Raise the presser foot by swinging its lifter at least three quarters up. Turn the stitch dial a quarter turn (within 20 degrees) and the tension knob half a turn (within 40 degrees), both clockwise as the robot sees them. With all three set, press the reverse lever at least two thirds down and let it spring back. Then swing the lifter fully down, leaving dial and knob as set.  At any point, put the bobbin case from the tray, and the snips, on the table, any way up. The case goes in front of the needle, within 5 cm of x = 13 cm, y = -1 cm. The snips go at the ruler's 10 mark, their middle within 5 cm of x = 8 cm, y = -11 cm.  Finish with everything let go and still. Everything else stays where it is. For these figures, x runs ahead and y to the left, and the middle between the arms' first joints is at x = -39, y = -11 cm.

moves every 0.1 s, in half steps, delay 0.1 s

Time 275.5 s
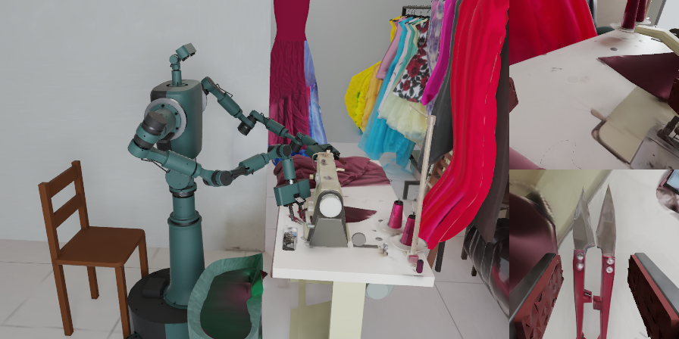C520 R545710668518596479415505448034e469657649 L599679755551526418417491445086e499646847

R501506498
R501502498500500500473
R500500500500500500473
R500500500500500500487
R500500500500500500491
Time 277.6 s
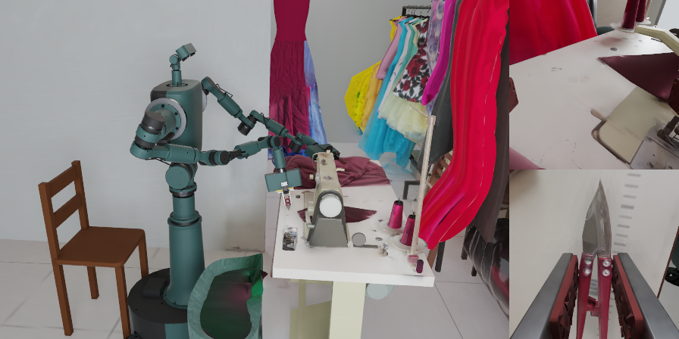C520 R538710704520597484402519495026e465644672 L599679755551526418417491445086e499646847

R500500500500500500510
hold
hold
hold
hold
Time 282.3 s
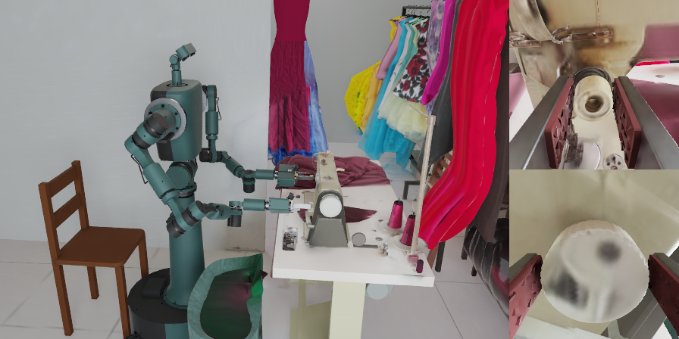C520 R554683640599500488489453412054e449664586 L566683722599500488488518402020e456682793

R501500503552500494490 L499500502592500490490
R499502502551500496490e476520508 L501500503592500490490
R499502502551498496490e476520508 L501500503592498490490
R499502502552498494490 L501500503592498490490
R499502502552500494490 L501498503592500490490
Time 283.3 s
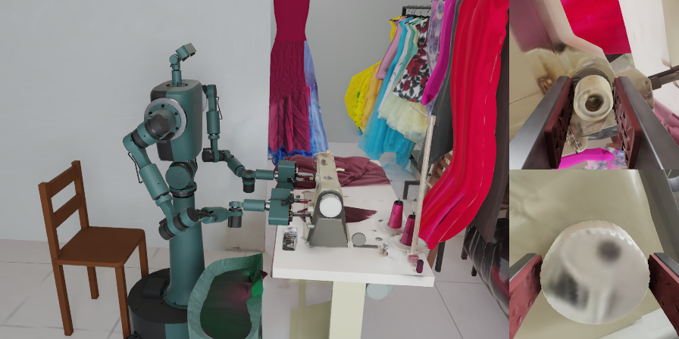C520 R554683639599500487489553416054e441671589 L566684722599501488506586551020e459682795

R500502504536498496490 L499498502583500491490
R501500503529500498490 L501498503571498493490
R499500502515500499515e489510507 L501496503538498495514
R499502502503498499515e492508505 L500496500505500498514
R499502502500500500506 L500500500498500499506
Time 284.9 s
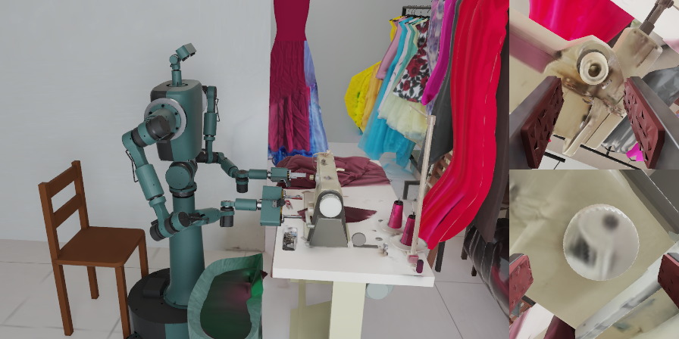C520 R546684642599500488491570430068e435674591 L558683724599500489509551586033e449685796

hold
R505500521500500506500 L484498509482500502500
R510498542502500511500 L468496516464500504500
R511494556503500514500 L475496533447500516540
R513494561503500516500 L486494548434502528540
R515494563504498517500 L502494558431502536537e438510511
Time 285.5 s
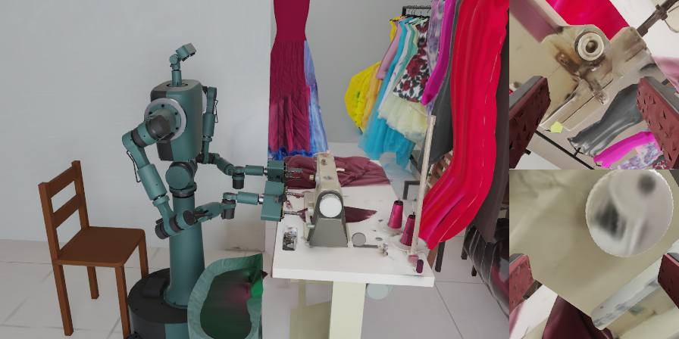C520 R548684652599511488483569429068e439676598 L554680731599507488502580559067e443687799

R515494563504500519500 L515496563433502541519e450506502
R524500545501500513500 L519494563433502541500
R530506528502500507500 L518492560431502540500
R529512509e509500521 L521494557431504542500
R525516503 L526492555431504542500
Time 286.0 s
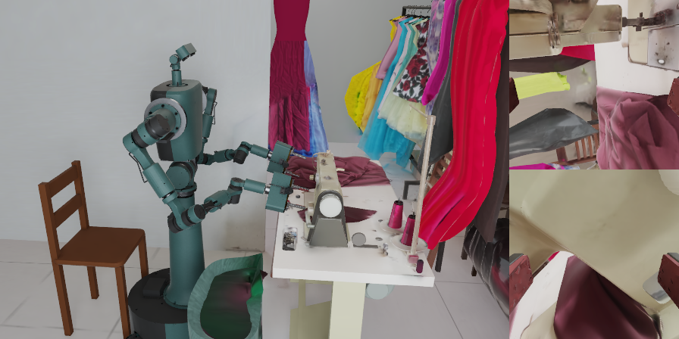C520 R555684662597521488477569431068e446676608 L558679748590533472466594500085e439688804

R513520500 L536490546432504543500
R502522501 L545490540434504544500
R500522500 L557488530435506542500
R501522498 L568488519434506544500
R498522499 L583490508439508543500
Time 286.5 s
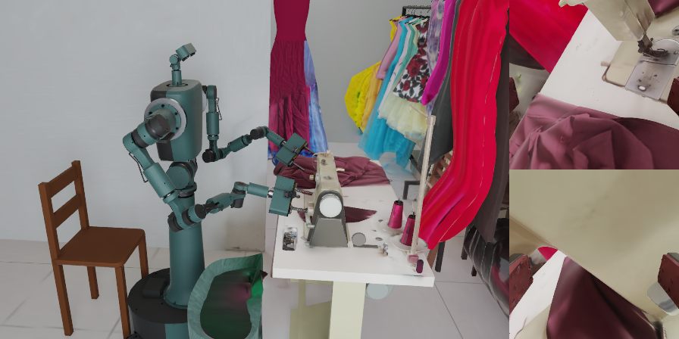C520 R556689662597520488477568431068e446676609 L571678757571541443431554452085e459683817

R498524499 L594488495440508539500e609446552
R501524498 L592492490445508539500
R498524499 L590492487450508537500
R497514501 L574490490459506529500
R499504502 L559488492467504524500
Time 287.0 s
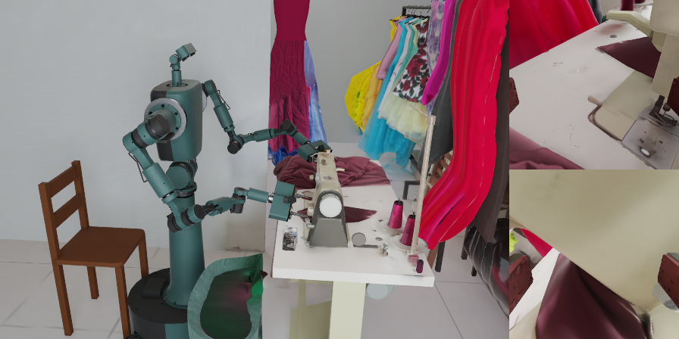C520 R556694662597520488477568431068e445677610 L594678754553529421417501444085e482670825

L532492495482502513500
L510490497
L501496498
hold
hold
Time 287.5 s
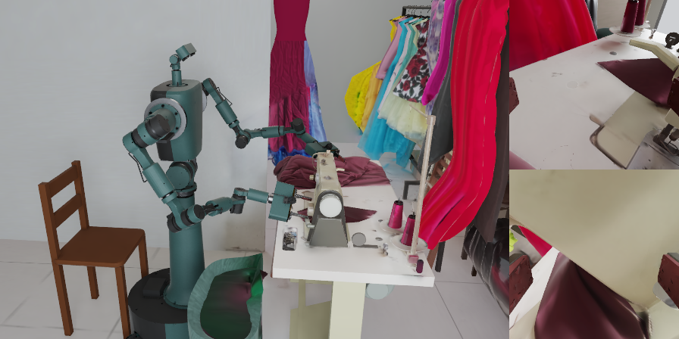C520 R556694662597520488477569431068e445677610 L599676754552525418417492445085e490664823

R500482500
R501462503
R497454503501500498519 L511492483
R493452502500500500519 L522482464
R464466506500500500506 L526474454
R434478509 L528472453
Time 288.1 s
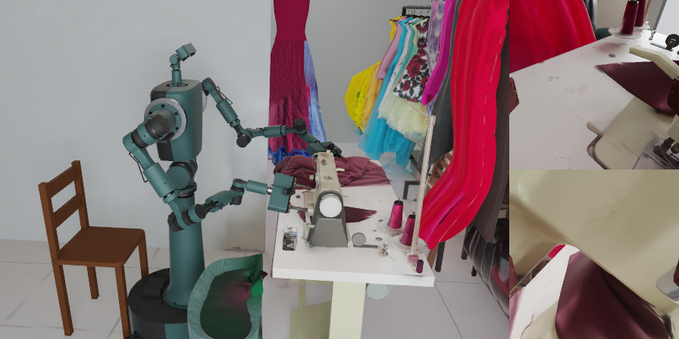C520 R553684663597521488477569432086e444677609 L602674748551526418417492445085e493661819

R434484509 L526484454
R445486509 L523488455
R471492504e474512505 L521496461
R494498500e487506506 L520498463
L514510475
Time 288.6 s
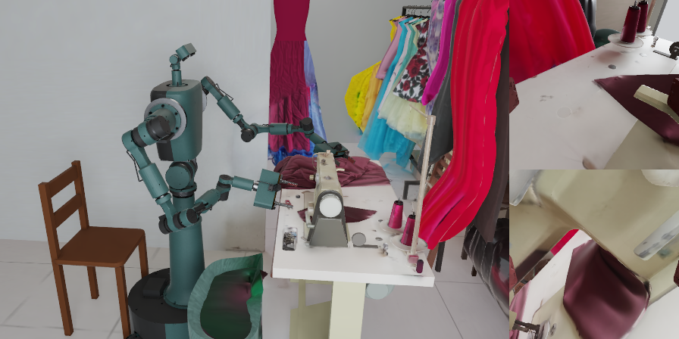C520 R541682665597521489477569432086e438680609 L608673736551526418417492445085e499652812

L511518487
L510522495500496500500
L511522500500494500500
L506526500500494500500
L504526501498492499500
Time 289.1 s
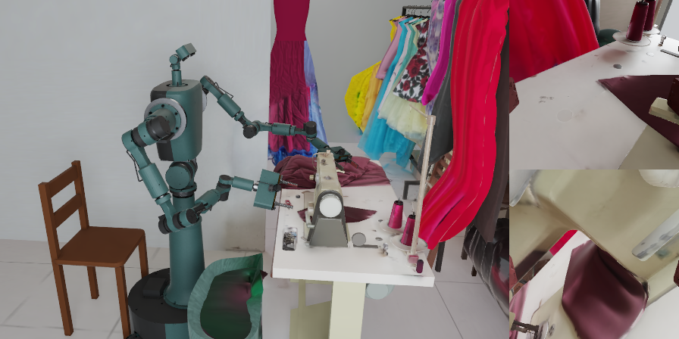C520 R541682665597521489477569431086e437680609 L611678735554526420419492442085e501649808

L497528501
L491530501
L489526500
L487524501501502503500
L485520501501504503500
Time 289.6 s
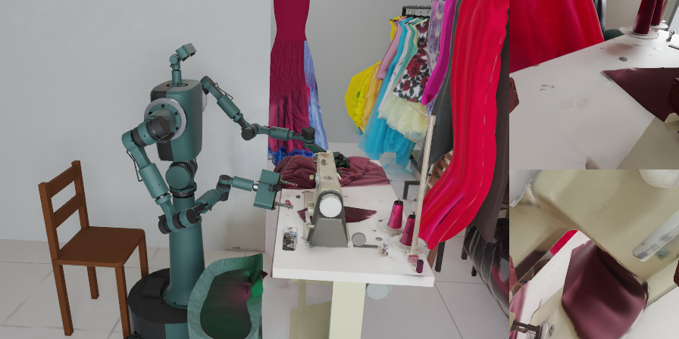C520 R541682665597521489477569431086e437680609 L609685735556525421420492441085e499652808

L485514501500504500500
L488504519500506500500
L492498538500506500500
L480494554
L466494568500502500500
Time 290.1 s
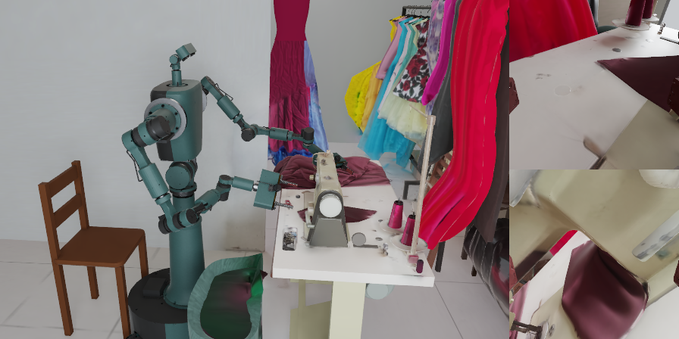C520 R541682665597521489477569431086e437680609 L606684742553525419418491444085e496656812

L461502564
L465504558
L481502533
L495506509
hold
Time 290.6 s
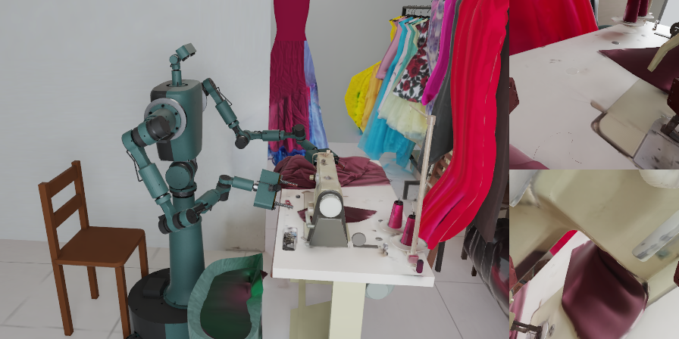C520 R541682665597521489477569431086e437680609 L599685754552526419417492445085e489665821

hold
hold
hold
hold
hold
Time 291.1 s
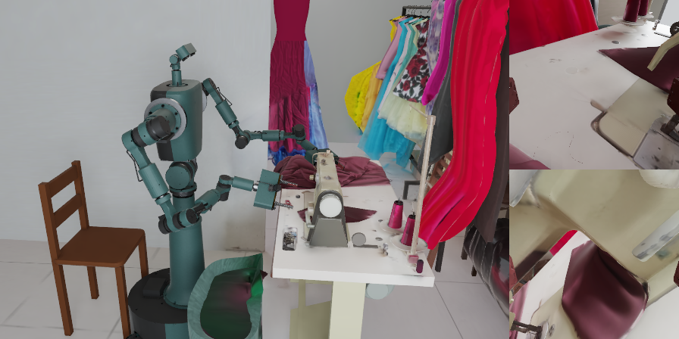C520 R541682665597521489477569431086e437680609 L599685754552526418417492445085e489665821

hold
hold
hold
hold
hold
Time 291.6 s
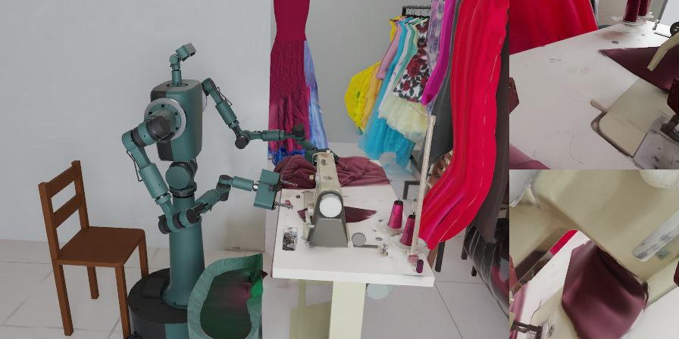C520 R541682665597521489477569431086e437680609 L599685754552526418417492445085e489665821

hold
hold
hold
hold
hold
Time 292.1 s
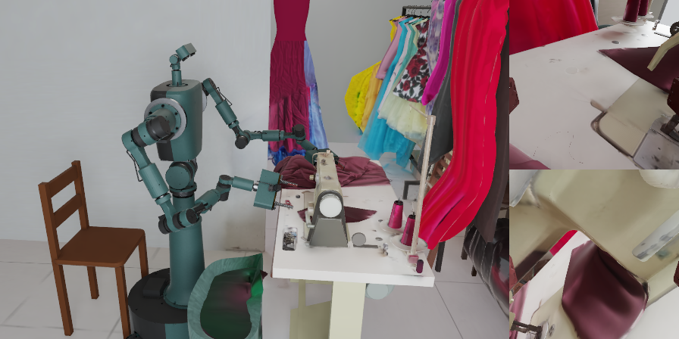C520 R541682665597521489477569431086e437680609 L599685754552526418417492445085e489665821

done
